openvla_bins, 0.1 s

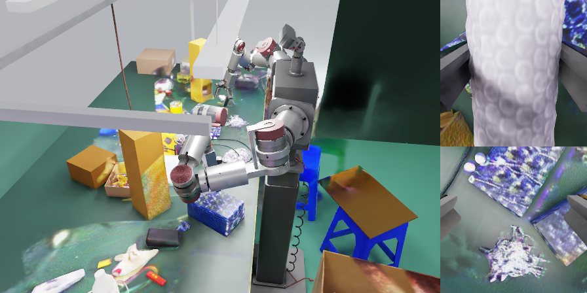R -1 -258 2064, -30 77 56, -51 -62 59, 83. L -23 158 1469, 15 77 61, 39 52 -76, 59. Camera 1151, 0 -83 -56

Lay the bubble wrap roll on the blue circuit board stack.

128 128 128 128 128 128 255 128 132 130 128 128 128 130
